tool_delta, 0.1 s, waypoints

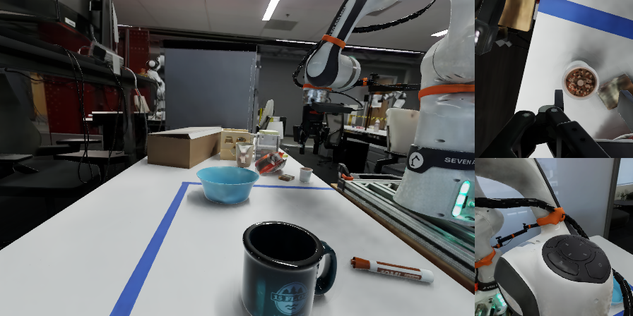R 271 145 830, 1 100 -2, -95 0 -31, 56. Camera 258, 1 22 98, 100 -6 0

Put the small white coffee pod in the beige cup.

R497497500500498498501
